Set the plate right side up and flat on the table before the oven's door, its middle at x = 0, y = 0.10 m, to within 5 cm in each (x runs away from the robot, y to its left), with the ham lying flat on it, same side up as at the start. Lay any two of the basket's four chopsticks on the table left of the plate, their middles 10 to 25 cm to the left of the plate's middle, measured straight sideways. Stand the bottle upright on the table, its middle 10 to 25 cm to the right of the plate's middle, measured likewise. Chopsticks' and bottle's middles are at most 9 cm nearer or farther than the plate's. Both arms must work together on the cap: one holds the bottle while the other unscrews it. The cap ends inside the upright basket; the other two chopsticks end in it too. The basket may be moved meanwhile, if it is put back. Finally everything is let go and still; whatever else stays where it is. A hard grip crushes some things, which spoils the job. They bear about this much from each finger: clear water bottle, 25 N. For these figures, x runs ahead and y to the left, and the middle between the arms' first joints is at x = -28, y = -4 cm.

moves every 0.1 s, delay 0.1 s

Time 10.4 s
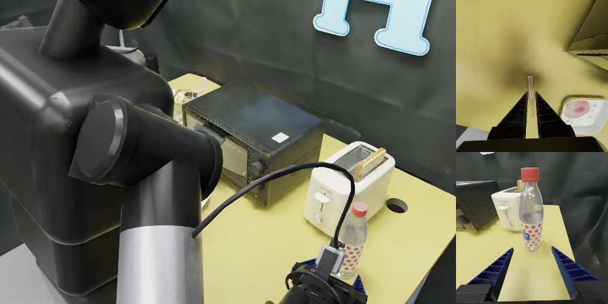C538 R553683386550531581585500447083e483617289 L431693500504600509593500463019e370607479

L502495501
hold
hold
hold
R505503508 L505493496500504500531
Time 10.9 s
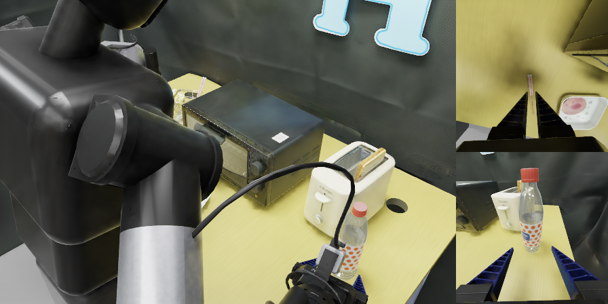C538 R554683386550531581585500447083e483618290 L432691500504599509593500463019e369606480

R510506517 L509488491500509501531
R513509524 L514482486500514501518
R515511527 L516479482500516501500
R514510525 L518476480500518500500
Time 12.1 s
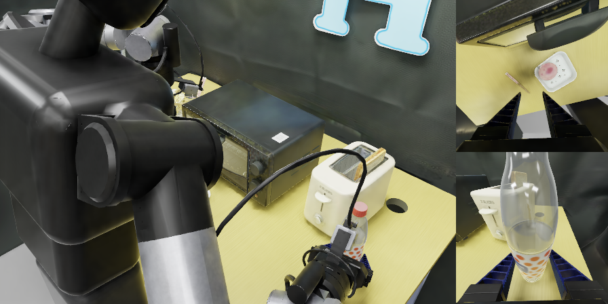C538 R565690403551531581585500447061e493629302 L450663477505600505544503410049e387597488

R499501500500500500492 L519476479500521501500
R499501500500500500493 L520477478500520500500e529478506
R500501499500500500494 L521478477500520500500e529473505
R497491500500499500504 L521479479501520501500
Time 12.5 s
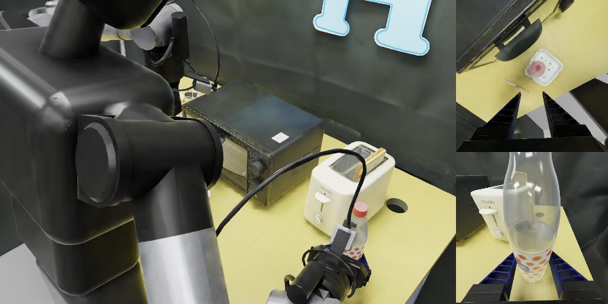C538 R564690403551531581585500447058e493629302 L458653467505600503515502401049e399592490

R495482501 L521480477500520501500
R481484507500496500500 L522482476500520501500
R467491511500494500500 L523484476500520501500e535477495
R455497514500491500500 L523486475500519501500e534474493
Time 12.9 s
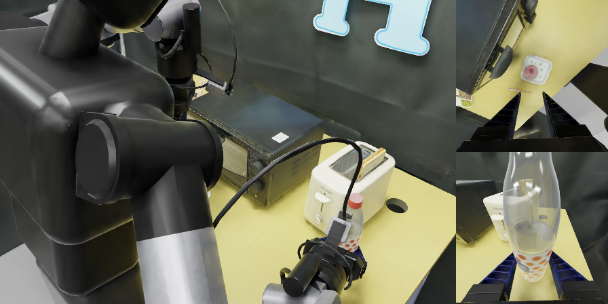C538 R559685405547531583587499450058e492626299 L467645457504600501485502401049e414586488

R449497516501490501500 L524488476501518501500
R447497517500489500500 L525492473500519501500
R446498517500489500500 L524494473500519501500e533483484
R447500517500490500500 L524498473500517501500e532481483
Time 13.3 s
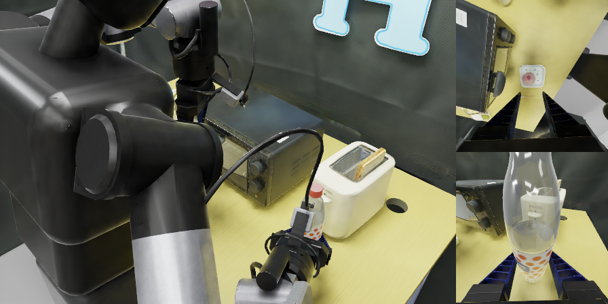C538 R538684412535531589593499464058e489626297 L476641445503600500457502410049e428580483

R447501517500490500500 L525500474501517501500
R447501517501490501500 L524502472500517501500
R447503517500489501500 L525502472500517501500
R449503517500489500500 L524502475500516501500e526484476
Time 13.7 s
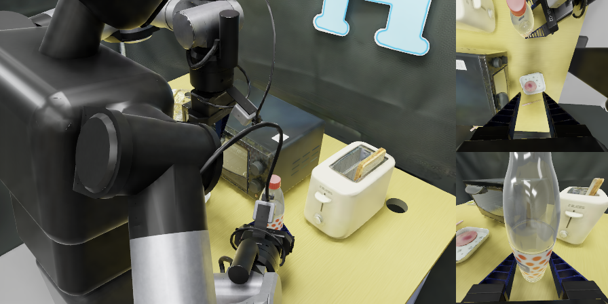C538 R517685419521531593598500478058e486627298 L486641433501600500434501424049e441575475

R451502517501490500500 L523502477500514501500e523481476
R461503513501493500500 L518501484501510500500
R471504510500494500500 L513502487501507500500
R484510506500497500500 L508501493501505500500
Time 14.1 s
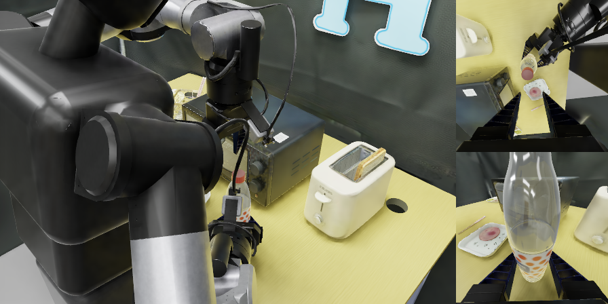C538 R499686426509531595600500491058e484630301 L494641424500600500421500438049e449571466

R494513503 L505501496
R499509501 L502501499e501491497
R500502501 Le500491499
L501500502
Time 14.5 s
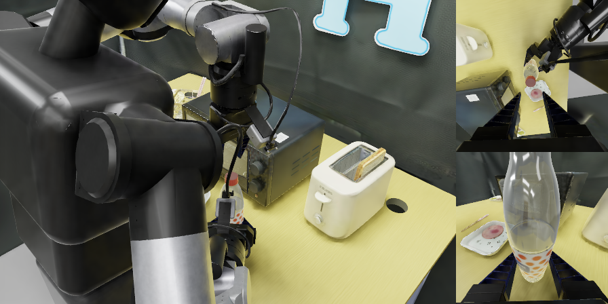C538 R496689427507530595600500492058e484631303 L495641422500600500420500441049e451570464

R500502499
R500502499
R500502499
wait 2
L501510500
L501520500
L499523500
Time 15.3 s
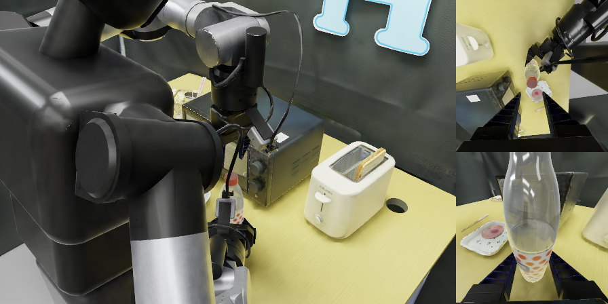C538 R496689427507530595600500493058e484631303 L496644422501600500419501441049e451570464

L499521500
L499519500
L499518500
L499510499499500501494
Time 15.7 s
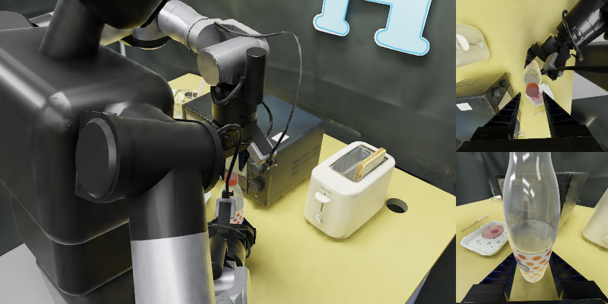C538 R496689427507530595600500493058e484631303 L496652422501600500419501441049e451575464

L499503499499500501494
L499500500500500500487
L499500499500500500487
L500500500500500500487
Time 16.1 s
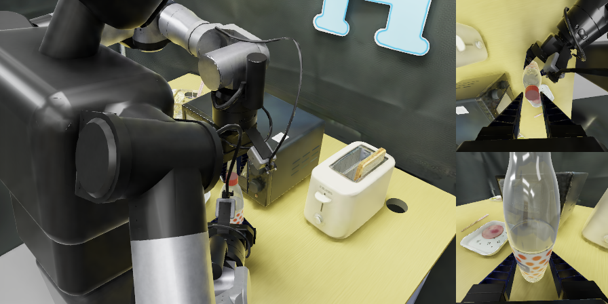C538 R496689427507530595600500493058e484631303 L496654422500600500419500441036e451576464

L500500500500500500487
L500500500500500500491
L500500500500500500493
L500500500500500500494
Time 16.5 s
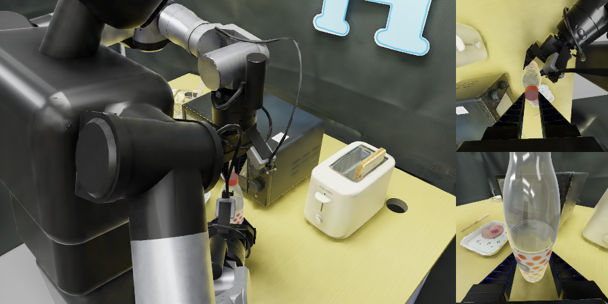C538 R496689427507530595600500493058e484631303 L496654422500600500419500441029e451576464

L500500500500500500494
L500500500500498500504
L500500500500496500500
L500500500500483500500
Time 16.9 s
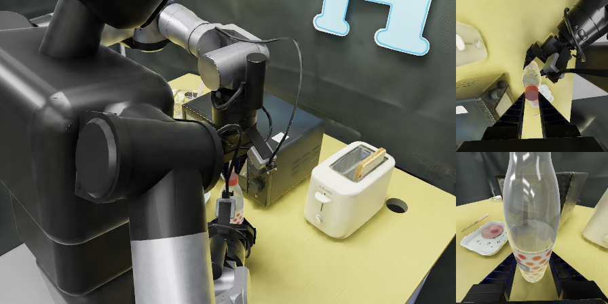C538 R496689427507530595600500493058e484631303 L496654422500600500420500440029e451576464

L500500501500471500500
L500500501500460500500
L501500501500451500500
L501500501500448500500
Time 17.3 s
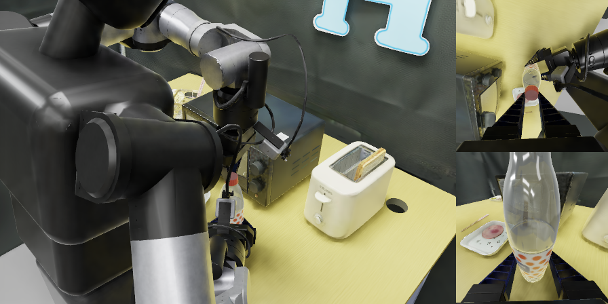C538 R496689427507530595600500493058e484631303 L496654422500600500460500408029e451576464

L500499502500448500500
L500498502500449500500
L500498502500449500500
L500497502500448500500e495506506
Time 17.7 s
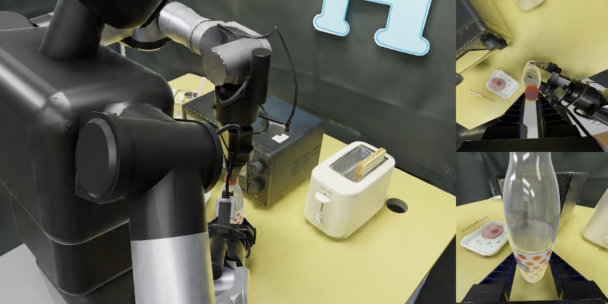C538 R496689427507530595600500493058e484631303 L496654422500600500538500408029e450576465

L500496502500449500500e495507507
L500498502500456500500
L500499502500463500500
L500494501500479499500
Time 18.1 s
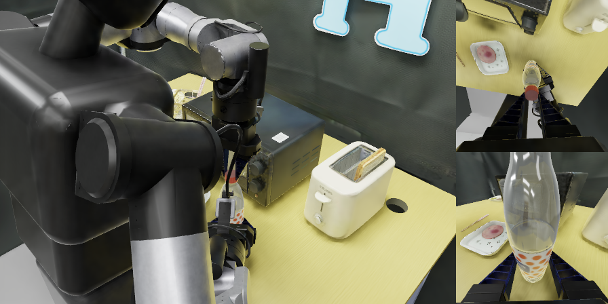C538 R496689427507530595600500493058e484631303 L496653423499600500590500456029e449577467

L499489501500494499500
L500492501
L500497500
hold
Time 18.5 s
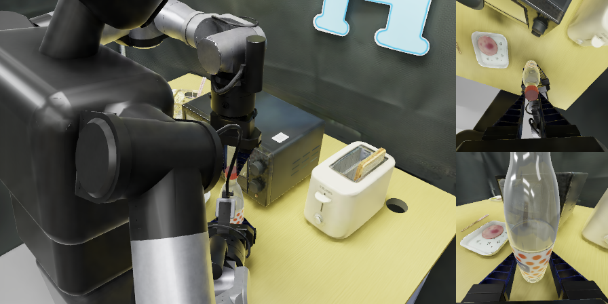C538 R496689427507530595600500493058e484631303 L496650423501600500595499467029e448575468

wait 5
L499490502
L498480504
L492484520503500499500
L485493535504500499500
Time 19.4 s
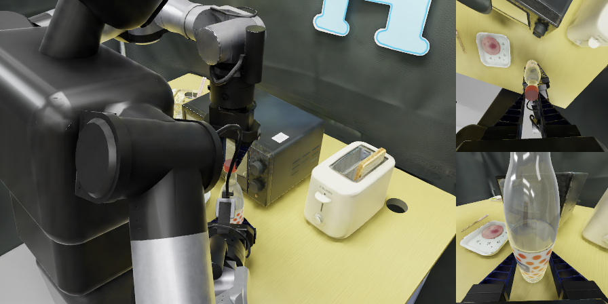C538 R496689427507530595600500493058e484631303 L495645425500600500595500468029e446573470

R500501499499499500531 L480499545505500499500
R500501499499499500531 L477501549505500498500
R500497502501500500519 L475501549505500498500
R500497502 L476501548505500499500
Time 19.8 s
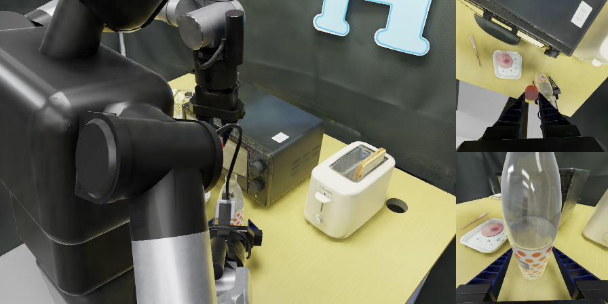C538 R496690427507531595600499493086e484631302 L487643444503600508595499468029e434570479

R500495490 L477501548505500499500
R499492478 L476501549505499498500
R499491472 L476502549505499498500
R499489471 L476502548505500499500
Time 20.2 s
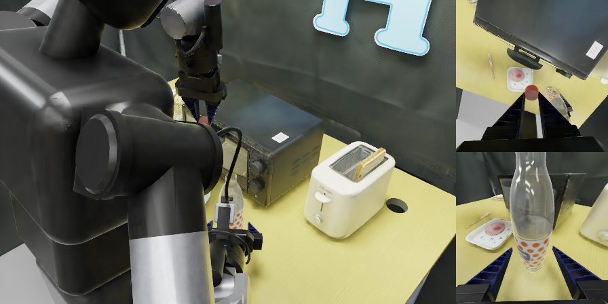C538 R495688421507531595600500493088e484627298 L478643465506599515595499468029e418569487

R499489470 L476501548505500499500
R499490471 L476501549505499498500
R499494484 L476501549505499498500
R500498496 L476501549505499499500
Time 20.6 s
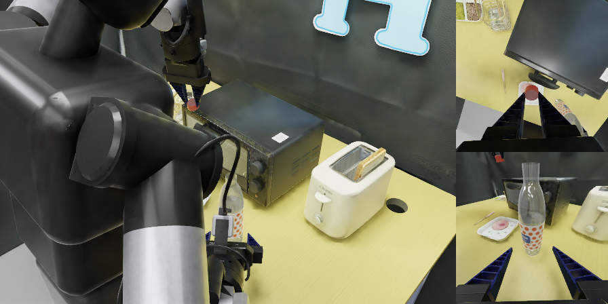C538 R494685409507531595600499493088e482619290 L469643486509597523595498468029e402567490

R501498501 L476502549505499498500
L476503550505499498500
L477508550505499499500
L480512551506498498500e479509498
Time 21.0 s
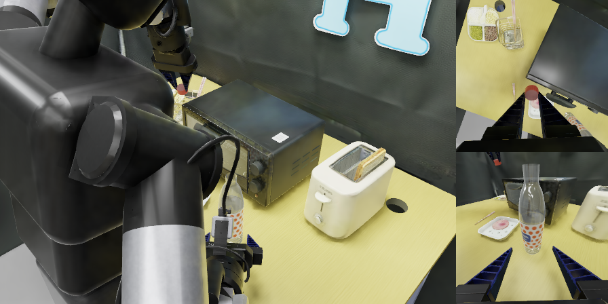C538 R494684409507531595600500493088e482618290 L460643507513594530594498467029e389567490

L481518550506498498500e484513499
L484522548505499498500
L488529546505499498500
L490534544506498499500
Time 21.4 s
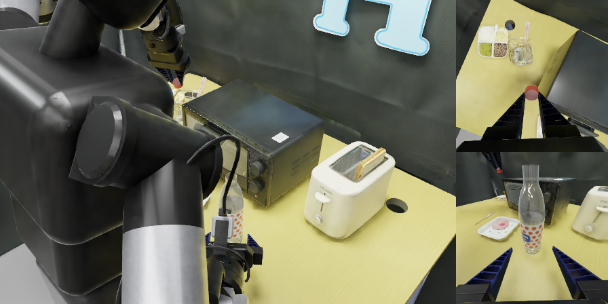C538 R494684409507531595600499493088e482618290 L455650528516591538595497468029e383571490

L492539539506499499500
L494539538505499498500
L493532529504499499500
L494523523503499500500
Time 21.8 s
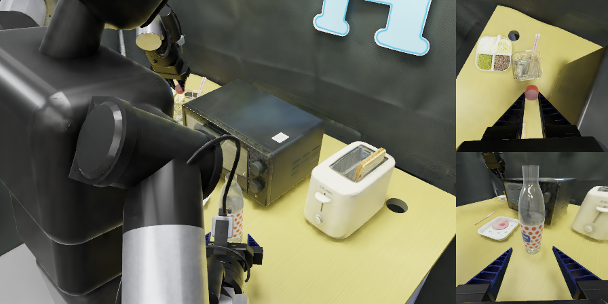C538 R495684409507531595600499493088e482618290 L454665544519587546595496468029e385578490

L497515513
L496509508
L498504504
L498502502
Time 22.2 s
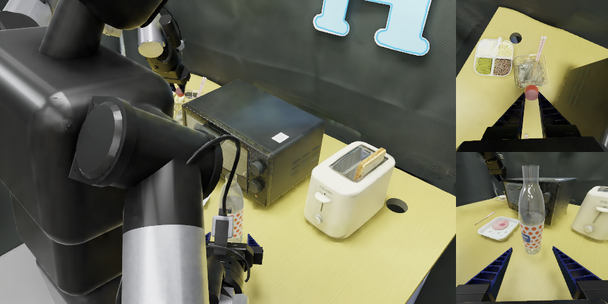C538 R495684409507531595600499493088e482618290 L453670549519586548595496469029e387582491

L498502500
L498502500
L498501500
L498501500
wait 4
L503510505501499501500
L506520511
L506527514
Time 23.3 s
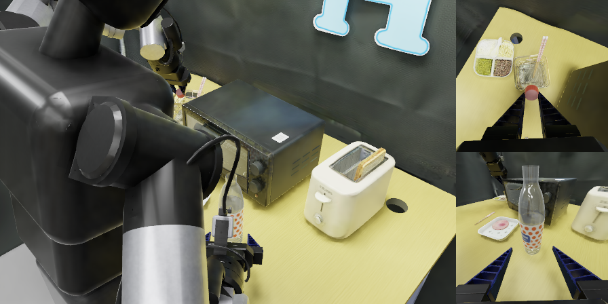C538 R495684409507531595600499493088e482618290 L454673551518586548595498469029e389584491

L503528518
L502529517
L502527517
L501521514
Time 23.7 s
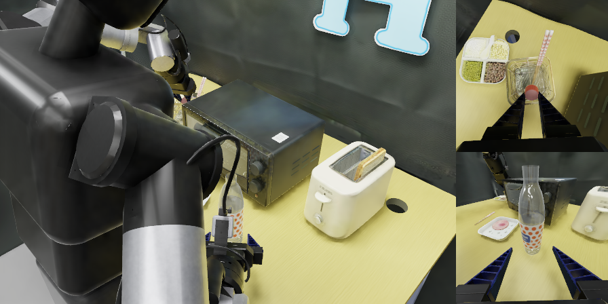C538 R495684409507531595600499493088e482618290 L457685557518586548595498469029e398593490

L501516511
L501513510
L502512508
L500506506501498500514
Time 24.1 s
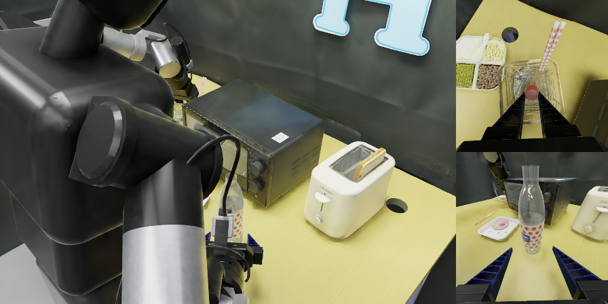C538 R495684409507531595600499493088e482618290 L458692561518586548595498469029e405599488

L500502502
hold
L500500499499500501492
L500500500499500501491
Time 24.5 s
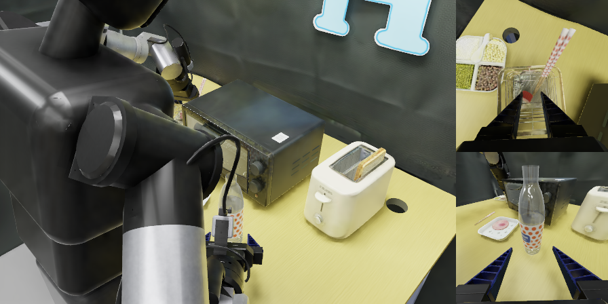C538 R495684409507531595600499493088e482618290 L458693562517585549595499470039e407600487

L501499500500500500495
hold
hold
hold
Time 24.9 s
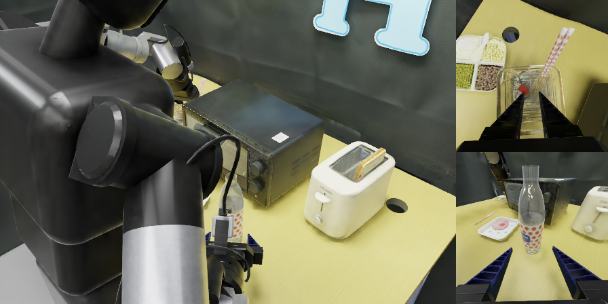C538 R495684409507531595600499493088e482618290 L458693562517586549595499470033e407600487

L499497499
L499495497
L498488493500500500506
L498482489500501500506
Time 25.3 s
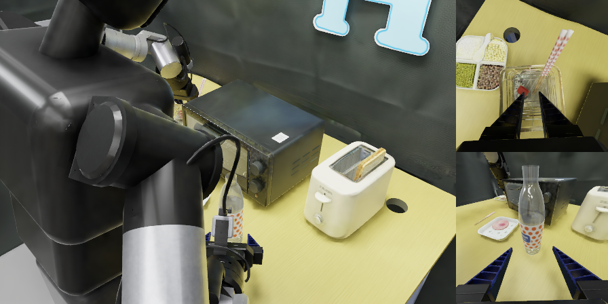C538 R495684409507531595600499493088e482618290 L457691561516586549596499471034e405598488

L498475485
L497471481
L496465478e470479503
L496462475e471479501
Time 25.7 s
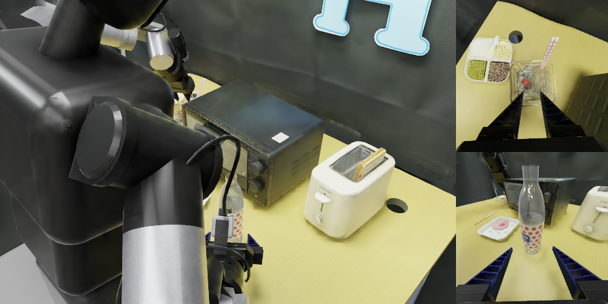C538 R495684409507531595600499493088e482618290 L455680555516586549596499471038e395590490

L498470480
L499478485
L499486491
L500492495
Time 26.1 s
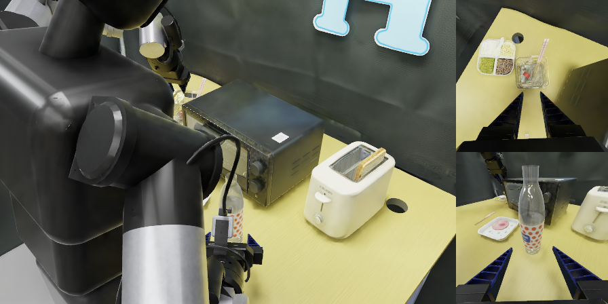C538 R495684409507531595600499493088e482618290 L453669548516586549595499470038e387583490

L500496497
L501497499
hold
hold
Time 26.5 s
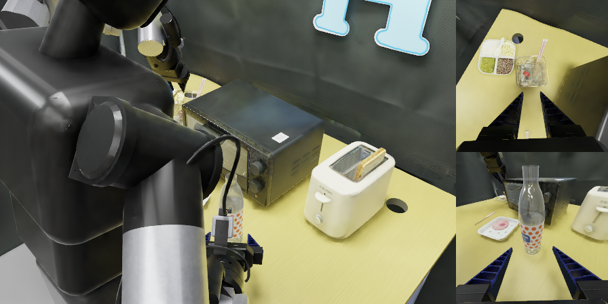C538 R495684409507531595600499493088e482618290 L453667547517586549595499469038e386582490

hold
hold
hold
hold
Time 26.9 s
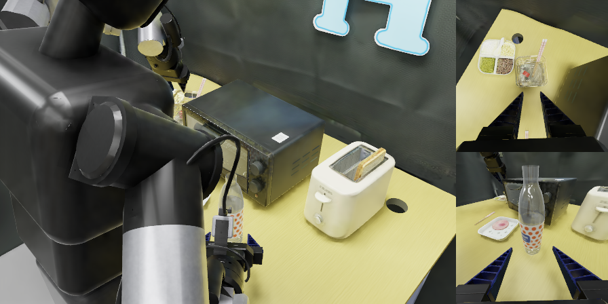C538 R495684409507531595600499493088e482618290 L453667547517586549595499469038e386582490

hold
hold
hold
hold
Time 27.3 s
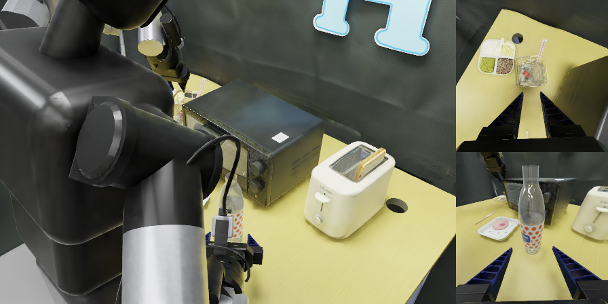C538 R495684409507531595600499493088e482618290 L453667547517586549595499470038e386582490

hold
hold
hold
hold
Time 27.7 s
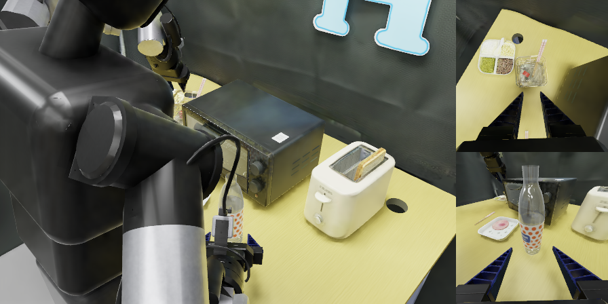C538 R495684409507531595600499493088e482618290 L453667547517586549595499470038e386582490

done
